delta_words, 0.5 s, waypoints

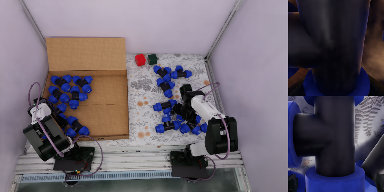R 283 920 389, 1 100 -1, 89 -1 -45, 87. L -394 951 300, 0 99 -13, 57 11 81, 55. Camera 989, 6 87 50, 100 -7 0

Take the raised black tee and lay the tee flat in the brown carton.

R down 6 away 1 ccw 1 close 1 L left 1 down 4 away 4 cw 1 tipleft 1 close 15
